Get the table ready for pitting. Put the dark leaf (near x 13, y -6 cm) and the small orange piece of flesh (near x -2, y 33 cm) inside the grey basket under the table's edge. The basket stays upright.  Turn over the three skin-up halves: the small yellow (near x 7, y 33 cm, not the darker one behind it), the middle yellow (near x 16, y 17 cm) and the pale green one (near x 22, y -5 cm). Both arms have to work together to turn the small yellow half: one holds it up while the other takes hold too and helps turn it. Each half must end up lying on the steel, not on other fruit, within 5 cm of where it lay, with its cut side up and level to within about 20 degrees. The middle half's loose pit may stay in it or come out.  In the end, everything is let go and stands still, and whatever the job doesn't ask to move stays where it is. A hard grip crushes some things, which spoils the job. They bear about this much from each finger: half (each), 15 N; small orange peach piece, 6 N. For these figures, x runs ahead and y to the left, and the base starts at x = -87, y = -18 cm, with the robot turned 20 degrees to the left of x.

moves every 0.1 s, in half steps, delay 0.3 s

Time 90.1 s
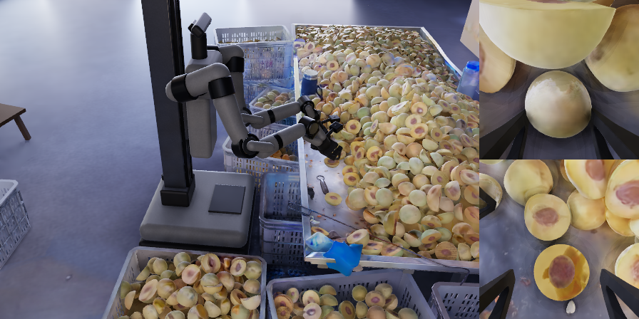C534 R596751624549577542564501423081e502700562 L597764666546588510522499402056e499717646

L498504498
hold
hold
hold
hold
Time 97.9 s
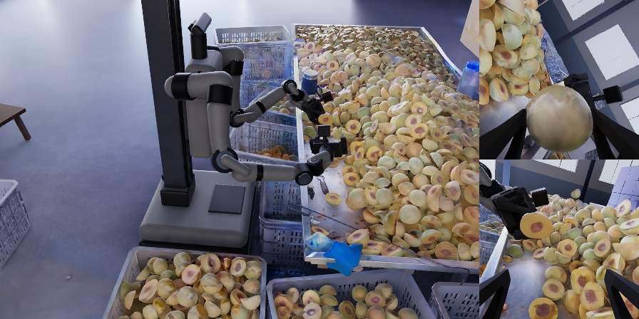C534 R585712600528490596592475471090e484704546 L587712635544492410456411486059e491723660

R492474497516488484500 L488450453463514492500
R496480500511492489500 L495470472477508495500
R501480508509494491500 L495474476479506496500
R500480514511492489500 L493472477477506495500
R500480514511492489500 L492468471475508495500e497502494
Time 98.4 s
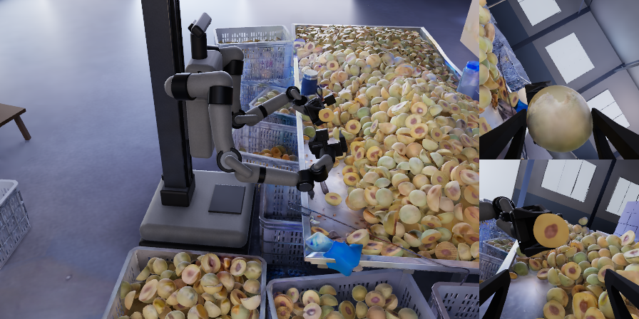C534 R583708599515476596592468477090e487707552 L585702625534467412451414514059e492722655

R499486510507496493500 L496480482484504498500e496504504
R500482516509494491500 L496488482488504499500
R501476524512490486500e531490521 L495482478483506496500
R501476528513490488500e530486517 L496484480486506498500
R500480520507494493500 L497486492492502497500
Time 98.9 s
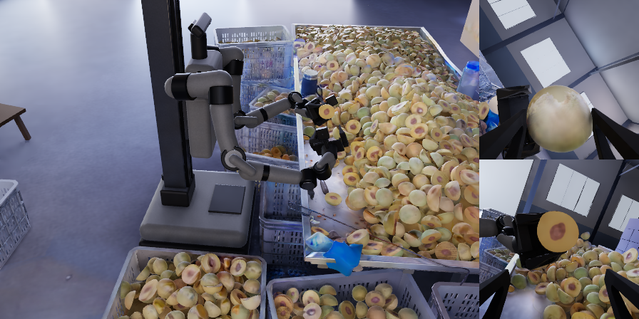C534 R582704601508469595591463480090e491707556 L584696621528452417450419530059e492722653

R501490508 L498492496
L498494498
L500496498e499502508
L500496500e499502508
L500504496
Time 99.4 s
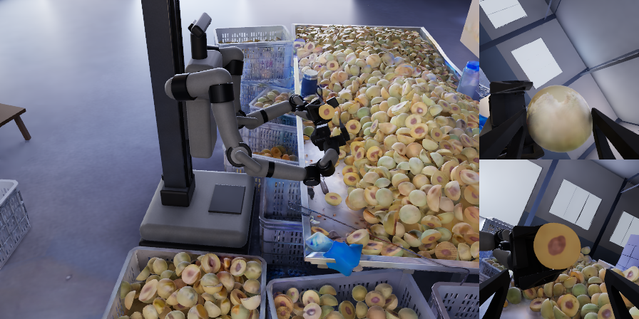C534 R583700605502462593589459481090e495706559 L583695618526448419450421535059e492722652

L500504500
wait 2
R499496508
R498492514
R499484526
R498480534
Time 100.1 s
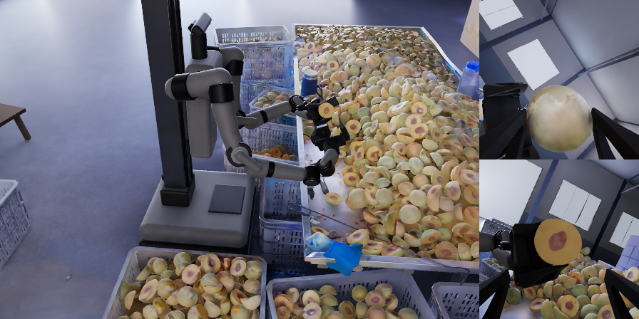C534 R582700605502462593589459481090e495706559 L583694618525446420449422537059e492722653

R496484537
R497490529e503490490
R501494522e505488489
R503496510
R503494506
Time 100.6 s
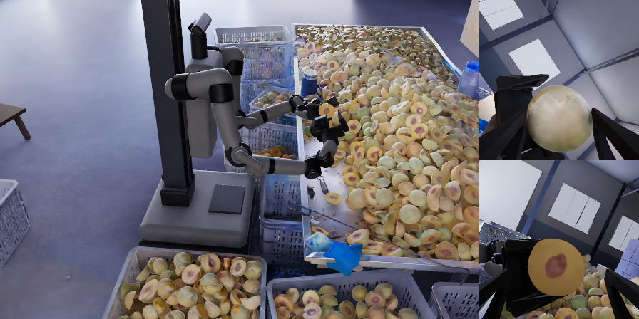C534 R582695614501461592589458481090e495706559 L583694618525446420449422537059e492722653

R501494510
R501494512
R502498514
R499498510
R501498510
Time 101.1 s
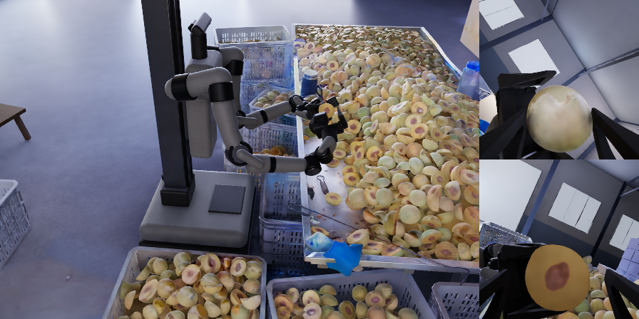C534 R582693617502461592589459481090e495704558 L583694618525446420449422537059e492722653

R501496512
R501500508498500500476
R500500504498500498476
R500502502498500500489
hold
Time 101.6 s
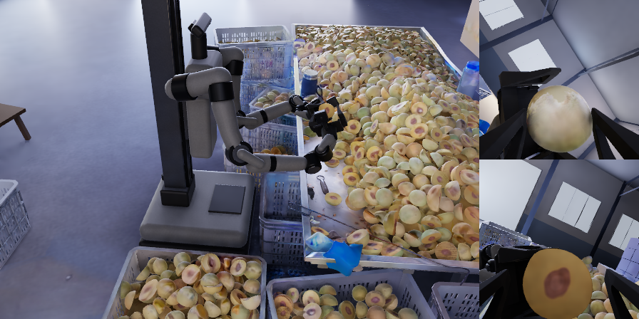C534 R582692618502461592589458481078e496704558 L583694618525446420449422537059e492722653

hold
hold
hold
hold
R502500500500500500493
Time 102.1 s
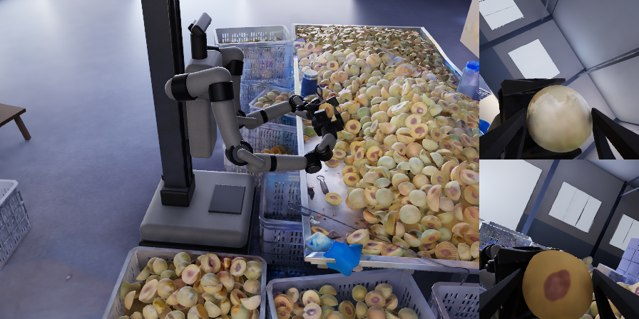C534 R582692619502462592589458481065e496704558 L583694618525446420449422537059e492722653

R500500500500500500493
hold
hold
hold
hold
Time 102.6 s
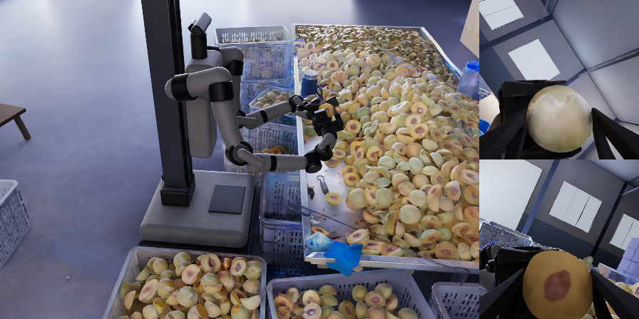C534 R582692619502462592589458481060e496704558 L583694618525446420449422537059e492722653

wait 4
R502500500498500500495 L502500500498502500500
R502500502498500500495 L502500498
R506494501490500503495 L506496497489500505500
R510486499482500504508 L510488499481500506500
R514478498473500507500 L514480496471500509500e505492475
R518480498467500510500 L516478496467502512500e505490473
R520478498463500510500 L517478494465502512500
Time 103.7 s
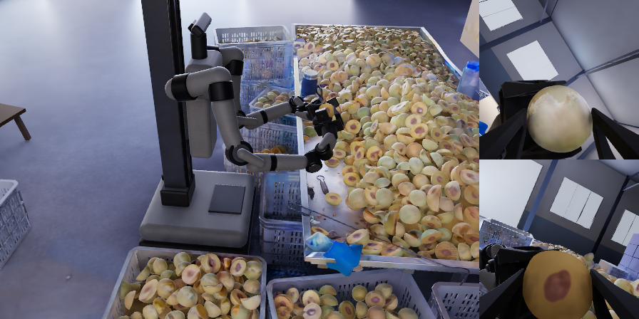C534 R583691619503468595590459484060e496701555 L584693618526442423451423541059e492721651

R520478496463500510500 L519476492463500512500
R520478496465500510500 L519474494463500512500
R518478496465500510500 L517476494463502512500e502486470
R518478498465500510500 L515476494463502512500e499490476
R518478496463500510500 L517476492463502512500
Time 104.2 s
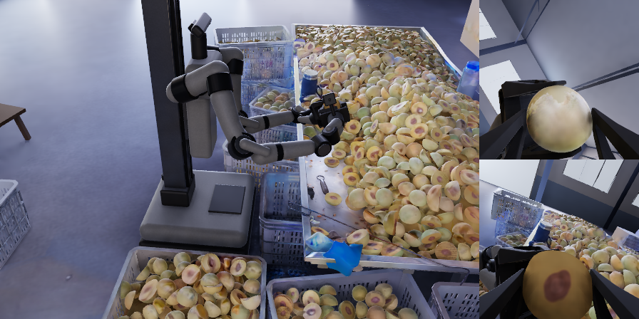C534 R588686618504498600594466495060e499687546 L589687617533425443458434563059e494718642

R517480494467500510500 L517478490467502512500
R517476494469500510500 L515476490467502510500
R510484497477500507500 L511484493477502509500e495498491
R508490499484500504500 L507490495483500506500e491512509
R504500500492500503500 L502502496
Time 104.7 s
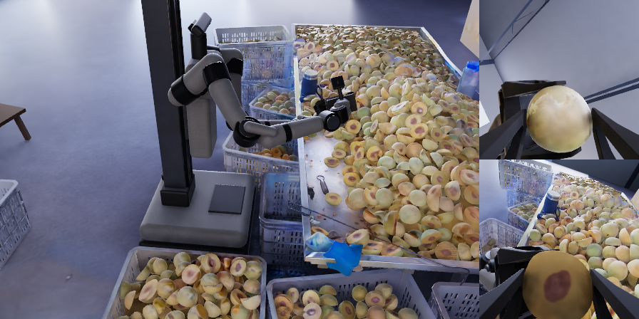C534 R592681618503528596597475504060e503673543 L593682616541415468465452580059e494714635

R500506500 L500504496
R500506500 L500502496
R500504500 L500502496
R500504500 L500502496
R500504500 L500502496
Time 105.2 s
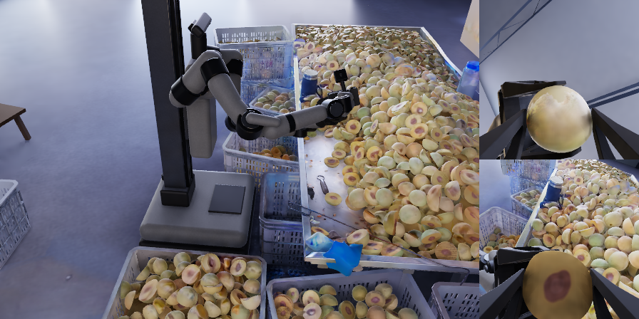C534 R593680618503535594597477505060e505667543 L594680616544414475466458584059e493714633

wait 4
L500500498502502500530
L500500498502502500530
L500500502500500500518
hold
hold
hold
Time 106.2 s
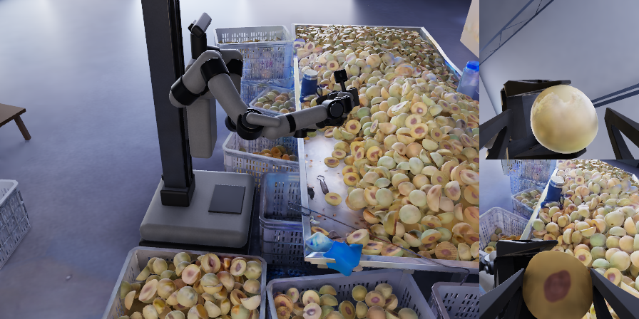C534 R593680618502535594597478506060e505667543 L594680615544414474466457584088e493715634

hold
L500502502
L500504502
L503514510
L506530517e502526552
L504536532508498497500e502532572
L503538540517498494500
L501526556525494489500
L497516559532494484500
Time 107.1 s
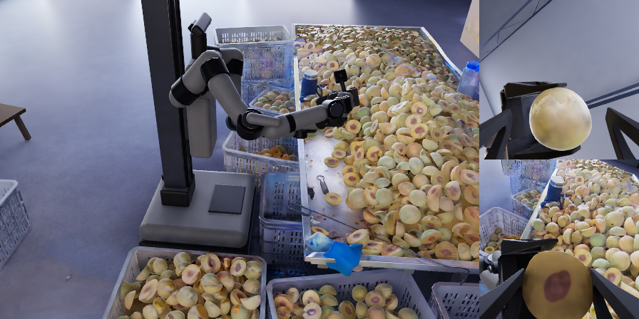C534 R593680618502535594597478506060e505667543 L594684618543414472467457584088e494717641

R499512506498506502500 L491512559536496482500
R499524512495512507500 L491508563536496482500
R500542520491522511500 L491510563538494481500
R503554524487528512500 L493512563538494481500
R501558528485532512500 L493512563538494481500
